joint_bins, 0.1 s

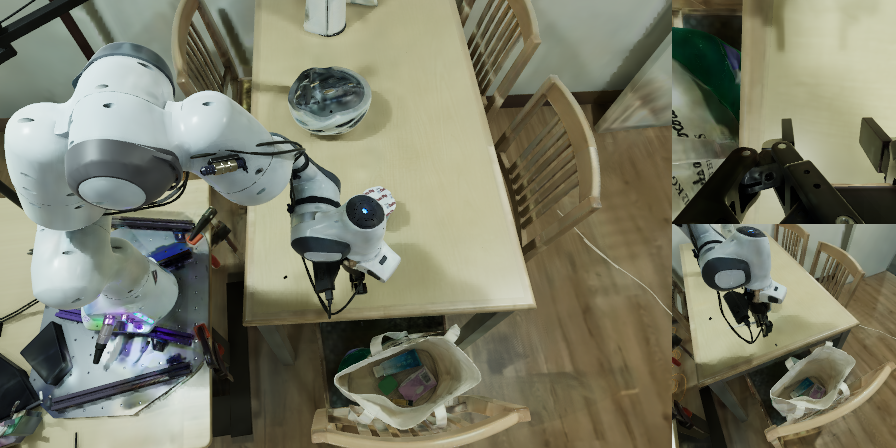R joints 2 22 -4 -136 4 157 -6, 495 -24 88, -3 1 -100, -2 100 1, 52. Camera 404 -384 1111, 6 45 -89, 99 -14 0

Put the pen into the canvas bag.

134 126 127 125 128 129 139 151
